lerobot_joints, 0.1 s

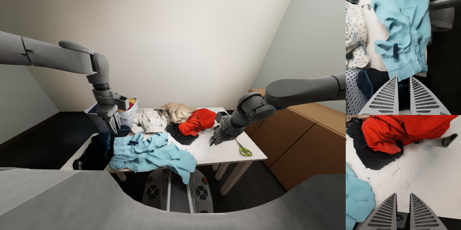R joints 53 -71 -157 -138 136 -25 -49, 155 -210 111, 31 9 -95, 20 -98 -2, 31. L joints -61 69 149 -123 -18 43 -76, 164 352 211, 0 9 -100, -100 0 0, 25. Base. Camera -237 26 583, 83 2 -56, 1 -100 -1
{"right_j1.pos": 53.0, "right_j2.pos": -70.9, "right_j3.pos": -156.6, "right_j4.pos": -138.3, "right_j5.pos": 136.4, "right_j6.pos": -25.3, "right_j7.pos": -48.6, "right_grip.pos": 25, "left_j1.pos": -61.3, "left_j2.pos": 68.7, "left_j3.pos": 148.8, "left_j4.pos": -123.2, "left_j5.pos": -18.3, "left_j6.pos": 43.3, "left_j7.pos": -75.9, "left_grip.pos": 21, "forward.pos": 0.0, "left.pos": 0.0, "turn_left.pos": 0.0}

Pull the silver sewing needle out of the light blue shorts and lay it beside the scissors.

{"right_j1.pos": 49.3, "right_j2.pos": -67.0, "right_j3.pos": -153.4, "right_j4.pos": -141.2, "right_j5.pos": 136.9, "right_j6.pos": -19.4, "right_j7.pos": -49.4, "right_grip.pos": 27, "left_j1.pos": -61.3, "left_j2.pos": 68.7, "left_j3.pos": 148.8, "left_j4.pos": -123.2, "left_j5.pos": -18.3, "left_j6.pos": 43.3, "left_j7.pos": -75.9, "left_grip.pos": 21, "forward.pos": -0.1, "left.pos": -0.2, "turn_left.pos": 0.0}
